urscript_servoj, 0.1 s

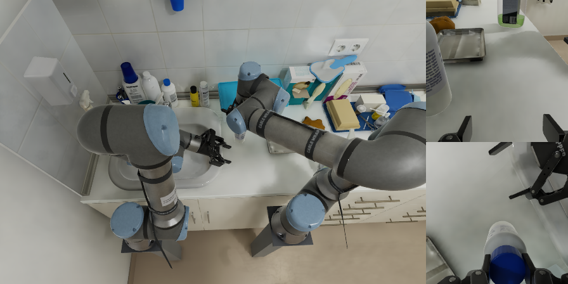R joints -49 -84 -118 -67 90 250, 405 -130 171, 0 0 -100, 49 87 0, 37. L joints -93 -107 -145 -22 30 94, 313 -77 59, -8 -86 -51, -100 9 1, 78. Camera -195 12 1015, 52 -1 -85, -4 -100 -1
servoj([-0.8561, -1.4736, -2.0641, -1.1734, 1.5683, 4.3668]) # right
rq_move(147) # right
servoj([-1.6259, -1.8609, -2.5362, -0.3886, 0.5315, 1.6367]) # left
rq_move(29) # left

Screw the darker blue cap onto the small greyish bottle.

servoj([-0.8432, -1.5244, -2.0197, -1.1670, 1.5687, 4.2404]) # right
rq_move(254) # right
servoj([-1.5930, -1.8272, -2.5615, -0.4516, 0.5240, 1.7079]) # left
rq_move(28) # left
